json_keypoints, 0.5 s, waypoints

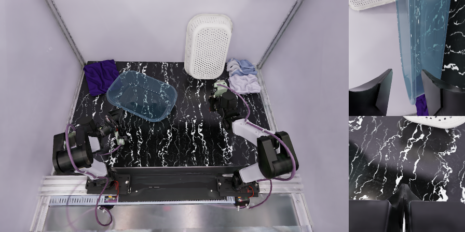R 407 -181 124, 88 28 -39, 30 -95 0, 0. L 319 273 101, 65 -74 -17, -15 10 -98, 49. Camera -147 31 958, 47 -3 -88, 1 -100 4
{"right": {"points": [301.9, -214.2, 171.2, 404.1, -171.4, 124.0, 410.1, -190.5, 123.9]}, "left": {"points": [240.3, 361.2, 121.9, 313.7, 276.2, 67.6, 323.7, 269.3, 135.0]}}

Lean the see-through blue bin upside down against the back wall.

{"right": {"points": [302.1, -213.9, 170.9, 404.5, -171.9, 123.5, 410.4, -191.0, 123.5]}, "left": {"points": [239.1, 361.3, 120.9, 309.9, 273.7, 67.2, 321.7, 268.7, 134.3]}}
